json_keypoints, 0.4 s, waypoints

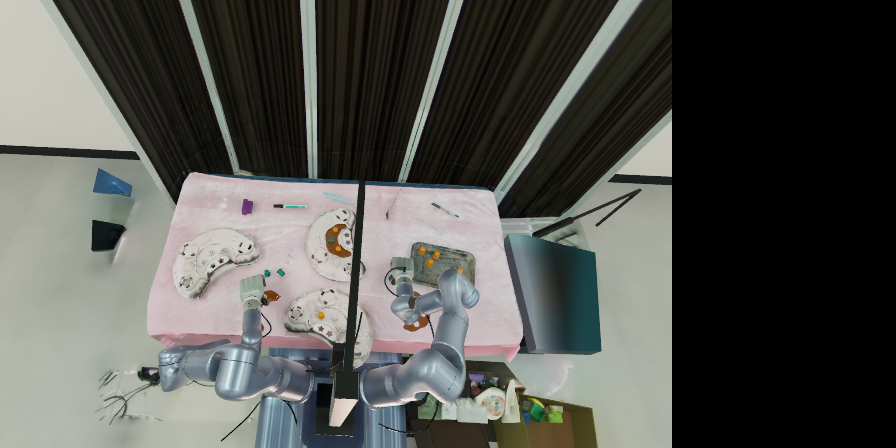R 436 -206 25, 1 37 -93, 100 -2 0, 29, tips -20 94 119, -36 122 139, -40 79 98, -50 82 79, -68 78 74. L 330 267 58, 10 -32 -94, 96 29 1, 59, tips -9 82 127, 6 134 142, 15 78 86, 28 81 72, 46 79 68. Camera -146 24 1382, 51 0 -86, 4 -100 3
{"right": {"points": [435.0, -250.3, 136.4, 411.2, -205.0, 25.1, 460.4, -206.2, 25.0], "thumb": [-20.3, 94.0, 119.3], "index": [-36.4, 121.8, 138.9], "middle": [-39.8, 78.6, 97.7], "ring": [-50.5, 82.4, 78.7], "little": [-68.2, 78.0, 73.8]}, "left": {"points": [317.7, 305.3, 171.1, 368.1, 278.2, 58.4, 292.5, 254.9, 58.0], "thumb": [-8.7, 82.2, 127.2], "index": [5.5, 133.8, 142.2], "middle": [14.8, 77.6, 86.3], "ring": [27.6, 80.6, 72.3], "little": [46.0, 78.8, 68.2]}}

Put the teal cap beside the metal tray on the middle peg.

{"right": {"points": [434.6, -250.5, 132.3, 421.3, -205.4, 21.0, 449.3, -206.2, 20.9], "thumb": [-18.4, 97.2, 113.9], "index": [-35.8, 115.5, 137.0]}, "left": {"points": [317.9, 305.2, 171.2, 367.9, 277.9, 58.6, 293.0, 255.0, 58.1], "middle": [14.8, 77.6, 86.2], "ring": [27.5, 80.6, 72.2]}}
